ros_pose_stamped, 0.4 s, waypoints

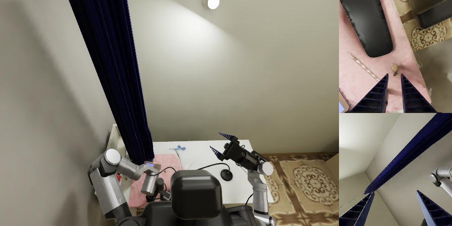R 383 -205 437, 44 81 38, -55 58 -60, 84. L 240 150 43, 1 -2 -100, -90 43 -2, 26. Camera -96 56 1184, 68 -2 -73, -5 -100 -1
right_pose: {position: {x: 0.3825, y: -0.2045, z: 0.4370}, orientation: {x: -0.432, y: 0.351, z: 0.152, w: 0.817}}
right_gripper: {position: 0.0839}
left_pose: {position: {x: 0.2399, y: 0.1500, z: 0.0428}, orientation: {x: 0.533, y: -0.846, z: 0.012, w: 0.003}}
left_gripper: {position: 0.0262}

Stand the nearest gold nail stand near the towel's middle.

right_pose: {position: {x: 0.3825, y: -0.2044, z: 0.4369}, orientation: {x: -0.432, y: 0.351, z: 0.152, w: 0.817}}
right_gripper: {position: 0.0849}
left_pose: {position: {x: 0.2396, y: 0.1511, z: 0.0245}, orientation: {x: 0.534, y: -0.845, z: 0.011, w: 0.005}}
left_gripper: {position: 0.0266}
